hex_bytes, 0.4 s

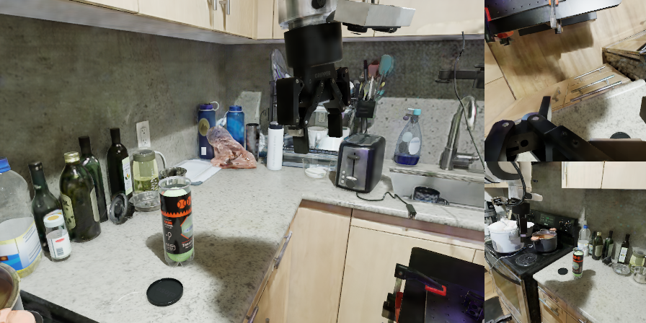R 117 115 424, 16 99 -3, -71 9 -70, 88. Camera 483, 0 32 95, 100 -1 0

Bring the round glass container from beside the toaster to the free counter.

4273949747687E0D3302F
